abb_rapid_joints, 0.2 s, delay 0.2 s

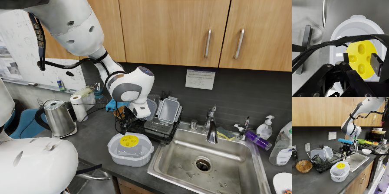R joints 23 0 -31 -149 34 138 45, 409 8 215, -5 39 -92, 99 16 2, 43. Camera -57 -327 697, 81 36 -47, 38 -92 -6
MoveAbsJ [23.5,0.4,-31.3,-148.6,33.8,137.8,44.5], vmax, fine, tool0;
g_MoveTo 42.8;

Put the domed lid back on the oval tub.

Stop;
